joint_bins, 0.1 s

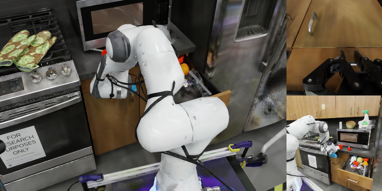R joints 5 64 5 -99 16 200 -16, 733 71 -110, 59 3 -81, -7 100 -2, 28. Camera -438 236 895, 70 -20 -68, -28 -96 0

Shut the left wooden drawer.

127 122 128 118 128 128 129 81
